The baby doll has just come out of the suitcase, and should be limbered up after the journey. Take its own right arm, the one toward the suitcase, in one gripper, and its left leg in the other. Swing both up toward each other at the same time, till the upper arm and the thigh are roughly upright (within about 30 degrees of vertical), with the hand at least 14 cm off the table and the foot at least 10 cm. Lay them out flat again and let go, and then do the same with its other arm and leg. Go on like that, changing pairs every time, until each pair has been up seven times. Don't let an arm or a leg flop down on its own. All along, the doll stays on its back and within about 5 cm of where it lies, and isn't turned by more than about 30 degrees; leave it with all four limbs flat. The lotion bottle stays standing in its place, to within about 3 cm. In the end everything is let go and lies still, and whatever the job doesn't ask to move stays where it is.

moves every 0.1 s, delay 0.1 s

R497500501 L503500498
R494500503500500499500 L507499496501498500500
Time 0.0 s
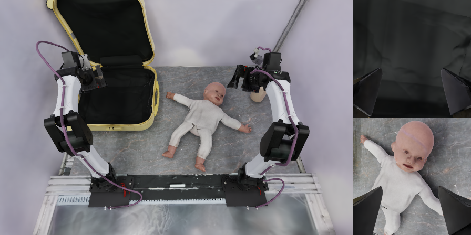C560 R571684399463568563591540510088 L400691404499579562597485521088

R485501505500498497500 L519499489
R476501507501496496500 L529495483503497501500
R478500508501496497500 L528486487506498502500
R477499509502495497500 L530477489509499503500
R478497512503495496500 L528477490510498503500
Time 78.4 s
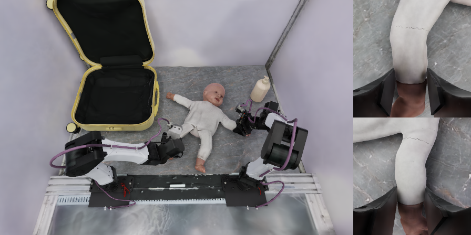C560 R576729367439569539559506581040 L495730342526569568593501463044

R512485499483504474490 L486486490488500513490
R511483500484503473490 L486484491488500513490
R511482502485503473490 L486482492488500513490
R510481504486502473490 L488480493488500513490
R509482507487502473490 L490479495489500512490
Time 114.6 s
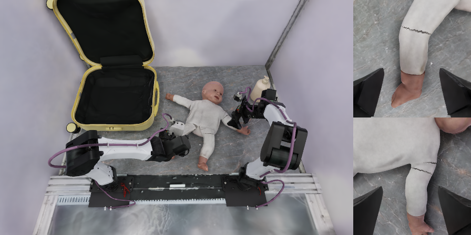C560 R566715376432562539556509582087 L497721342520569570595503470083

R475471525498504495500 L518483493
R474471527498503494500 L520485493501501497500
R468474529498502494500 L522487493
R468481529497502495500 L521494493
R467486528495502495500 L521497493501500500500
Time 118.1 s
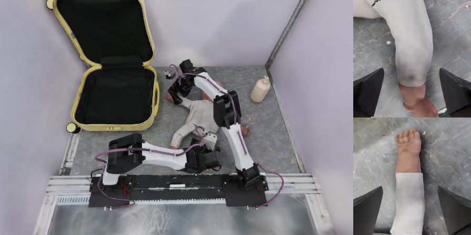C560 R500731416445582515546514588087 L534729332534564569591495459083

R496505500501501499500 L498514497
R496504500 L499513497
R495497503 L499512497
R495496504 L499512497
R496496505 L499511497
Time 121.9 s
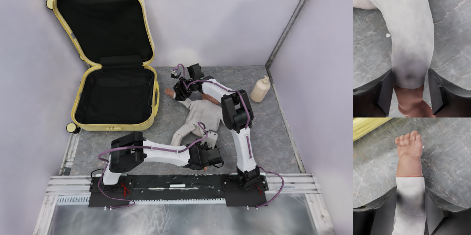C560 R500722415425558531544510589041 L533728331529576559592495462048

R498448499519495526490 L486478489486502507490
R501449497519496525490 L487476491487502506490
R504452495518496524490 L487473494489502506490
R506453493518496523490 L488471496490502505490
R508456492517496522490 L490468499491502504490
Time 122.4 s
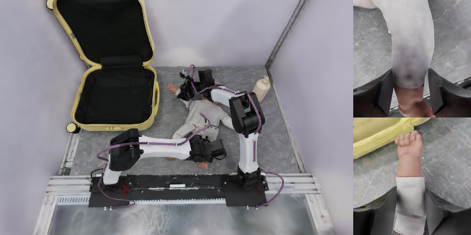C560 R503715413415538537542508590041 L532723331526582551592494462048

R510458491516496521490 L492467503493503504490
R511460490516496520490 L494466507495503503490
R512462489515496519490 L497466512497503502490
R513465488515497518490 L500470516498503501490
R514466487514497517490 L503474519
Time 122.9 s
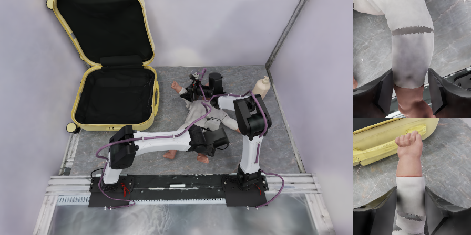C560 R508709411410518539541506591041 L532712334525585546592493462048

R514469486514497516490 L507479521500502500490
R514472486513498515490 L510483522
R513476487511498513490 L511487524
R512480488510498512490 L513489526501502498490
R510485490508498510490 L512493525501502498490
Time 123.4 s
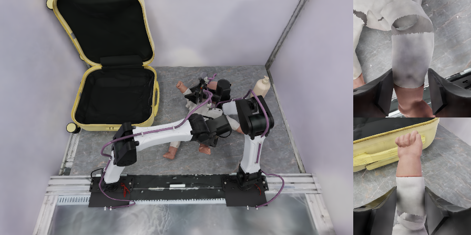C560 R513706408409503540541505591041 L534706342525585546593494463048

R508490491507499508490 L511495523501502497490
R506495493506499506490 L511497519501501497490
R505498494504499504490 L510499515500501497490
R503504495501499501490 L509499509501500497490
R502510496498500499490 L508499504501499496490
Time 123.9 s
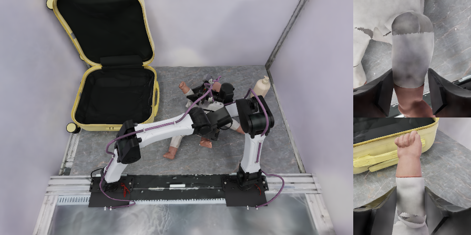C560 R515706406409499540540505591041 L536705347525584548593493463048

R500515497495500495490 L507500496501497496490
R498520498492499492490 L507501490501496495490
R495523499490499488490 L505504483501495495490
R494525500488499486490 L502507477501494494490
R493527500488500485490 L501510472500495494490
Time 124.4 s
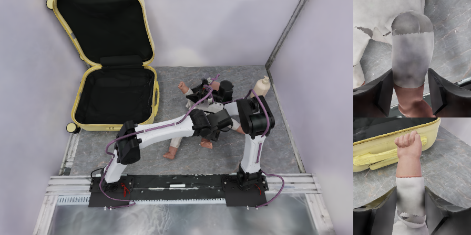C560 R513707408408507538538507592041 L535706344525583551594493466048

R493528499488501484490 L501512471499496494490
R493529499488501483490 L502514476500495494490
R493530498487500482490 L504514482502495493490
R494532497487500481490 L506515488504495493490
R494533496487499481490 L508515492507495492490
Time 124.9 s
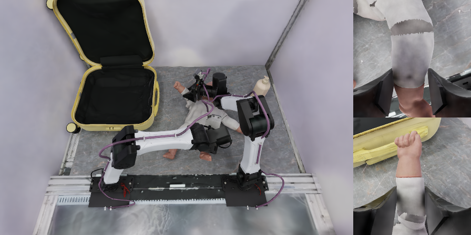C560 R509709410410523536539509592041 L534714333524584550594493467048

R493535495487499480490 L508512497509496492490
R492537495488498480490 L508510500511497492490
R491540494487497479490 L508507502512498492490
R490542493487496479490 L507505504513498492490
R492545492487496478490 L507503505514498492490
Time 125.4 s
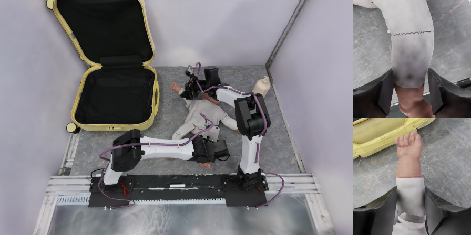C560 R505712413416545532541512591041 L534725330524578558594494468048

R494546490486496477490 L507502505514498492490
R497549488485496475490 L507502505513498492490
R499551486484496473490 L507502506513498493490
R501553486484496473490 L507504506512498493490
R503553485484497472490 L507506505512498493490
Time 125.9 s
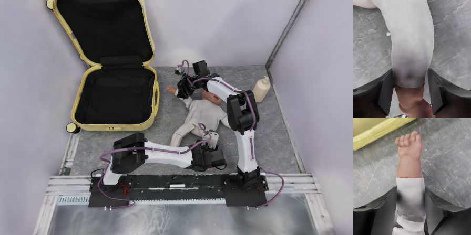C560 R501718415426562524541513590041 L534729330526570566594496466048

R504552486485497474490 L506508505511498494490
R505549487487497476490 L505510505510498495490
R507543486489497481490 L505508504508498496490
R507537487492498484490 L504508504506498497490
R507532488494498487490 L503506503505499497490
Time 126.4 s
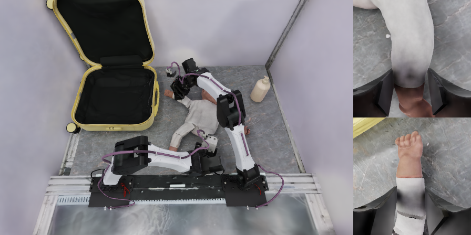C560 R498726415437576517541514590041 L534732331527564572594498466048

R505530490494498488490 L502506502504499498490
R505530491494498489490 L501506502504499498490
R503528493495498491490 L500507501503499499490
R502526495497498493490 L499509501
R501522497498498494490 L498510501502499500490
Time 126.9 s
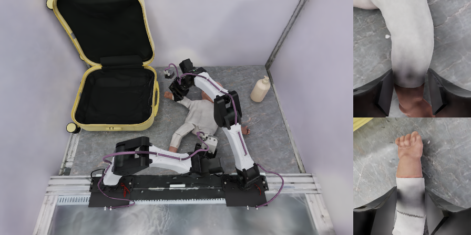C560 R498729416441579515542514590041 L534732331528562573594498466048

R501519497499498495490 L498510501
R501518497499498495490 L498510501
R501518496499498496490 L498510501
R501518496499498496490 L498510501
R501518497499498496490 L498509501
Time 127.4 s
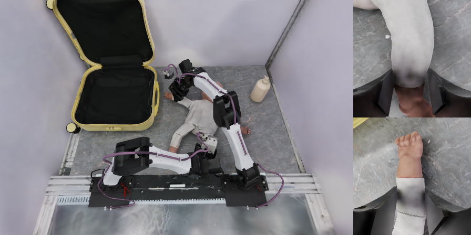C560 R498729416441580515542514590041 L534732331528561574594497466048

R501518496499498496490 L498509501
R501517497499498496490 L498509500
R501513497499499496490 L498509499
R501508498 L498509499
R500507498 L498509500
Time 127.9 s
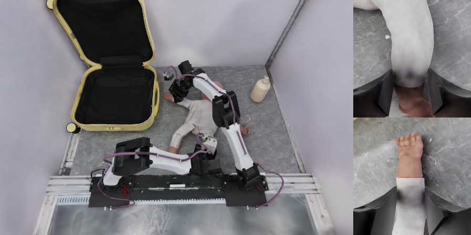C560 R498732415442581513541514590041 L534732331528560575594497466048

R500506498 L498509500
R500506498 L498509500
R501506498 L498509499
R501505498 L498509500
R500505498 L498509500
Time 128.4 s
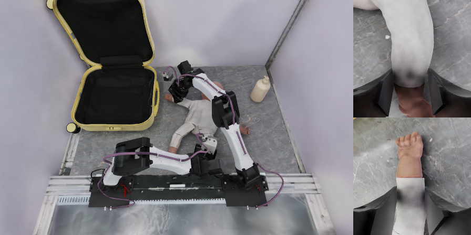C560 R498732415443581514541513590041 L534732331528560575594497466048

R501493498499500500540 L498496500499500501536
R500480498499500500540 L498483499499500501536
R504468497500501501540 L496479499499500503531
R507450500502502505510 L493476499498500504500
R516442498504504507506 L494464500
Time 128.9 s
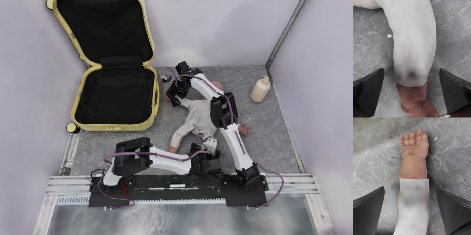C560 R498733413447584511540513591086 L533732331526561575594501466082

R522429496507505509500 L494455501499501500500
R519430498508504510500 L496457500
R522426502511505512500 L493456502499502496500
R523433504511505513500 L489459505499502496500
R530445494509506512500 L481465508499502498500
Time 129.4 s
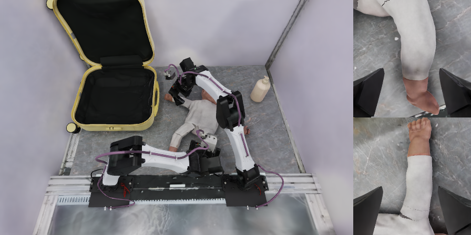C560 R504722409446583515541510590087 L532723331528560575594499466082

R532447492508506512500 L473472509499503500500
R531447490510505513500 L469480509498503501500
R529445491511504514500 L470485507498504501500
R530449488511504515500 L473487506497504500500
R531452486511504515500 L476486506498505499500
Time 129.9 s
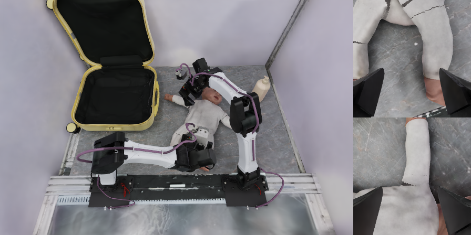C560 R518715403445581521546508588087 L520717336526560575594500467082

R533457483511504515500 L476487506498505498500
R533460481512504515500 L476488506498505498500
R533463480512503515500 L476489506498505498500
R533465480513503515500 L478490506498505498500
R523467487511502514500 L486491504498505498500
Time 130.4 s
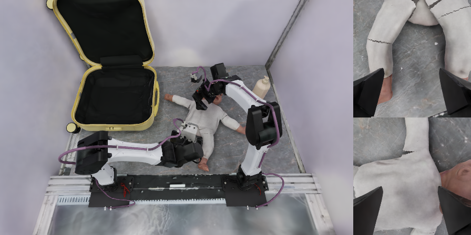C560 R534710393441575531552506585087 L508716340527560575594500466082

R523471486511501513500 L487492503498505498500
R524474484512501513500 L486493503498505498500
R522478482510501512500 L486495502498505498500
R526479480511501513500 L486495504498504497500
R525478482513500513500 L489495504498504496500
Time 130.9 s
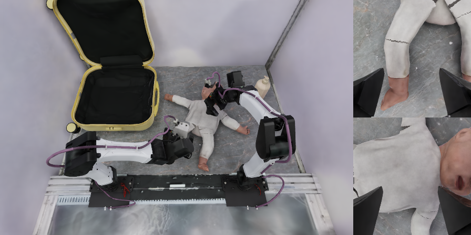C560 R545709386439570537555503584087 L501716342528560575594500465082

R524482481512500513500 L491497503498504496500
R526486480512500512500 L494501502499504496500
R526488480513500512500 L499503500499504496500
R525491479513500512500 L501505500499504496500
R527496481513500511500 L502507500499503496500
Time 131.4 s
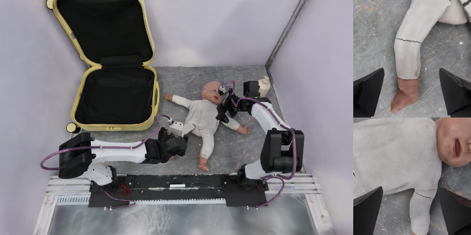C560 R559712378437564545559501581087 L497719344528560575594499465082

R525498484514500510500 L504508500499503496500
R524501486514500509500 L504510499499503497500
R522507487513500508500 L505511498498503498500
R520510489512500507500 L504514498498503499500
R518512492512499507500 L503514498498503499500
